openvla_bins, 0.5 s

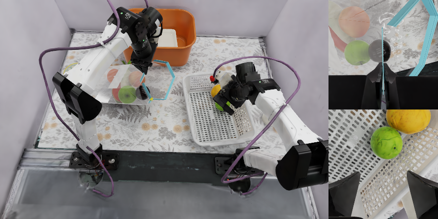R 283 -32 846, -17 4 98, 64 -75 14, 78. L -71 -151 758, 12 18 98, 94 29 -17, 1. Camera 853, 2 -46 -89

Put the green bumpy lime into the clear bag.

124 128 168 128 128 128 221 106 113 115 138 132 127 0
